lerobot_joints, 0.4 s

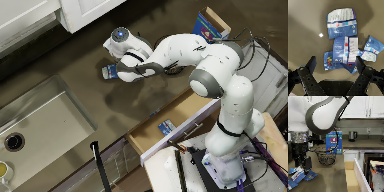R joints 13 15 18 -121 -13 141 -34, 522 287 68, 11 -2 -99, 96 -27 12, 88. Camera -312 486 1575, 40 -15 -90, -34 -94 0
{"j1.pos": 12.6, "j2.pos": 15.0, "j3.pos": 17.7, "j4.pos": -121.4, "j5.pos": -13.3, "j6.pos": 141.0, "j7.pos": -34.0, "grip.pos": 100}

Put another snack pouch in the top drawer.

{"j1.pos": 12.3, "j2.pos": 19.3, "j3.pos": 16.6, "j4.pos": -116.3, "j5.pos": -15.2, "j6.pos": 140.0, "j7.pos": -35.6, "grip.pos": 100}
